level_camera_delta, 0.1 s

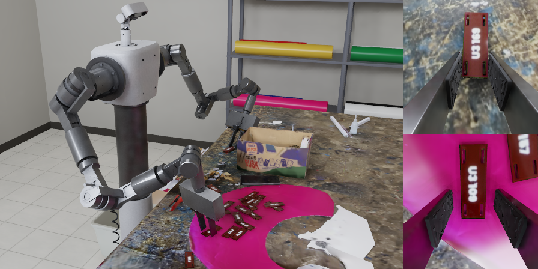R 22 849 1366, 17 97 16, 69 0 -73, 44. L 162 847 2157, -37 81 -45, -76 0 65, 27. Camera 868, 0 34 94, 100 0 0

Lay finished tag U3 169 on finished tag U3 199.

R500500500500500500499 L500500500500500500494
